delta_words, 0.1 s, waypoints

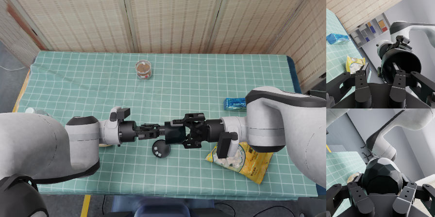R 29 604 163, -100 0 -5, -2 -86 50, 71. L 3 638 181, 100 -4 2, -3 -87 -50, 45. Camera 858, -1 92 38, 100 1 0

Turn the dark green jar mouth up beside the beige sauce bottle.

R left 1 down 1 near 1 tipaway 0 close 40 L right 4 down 1 away 2 tipaway 0 open 1
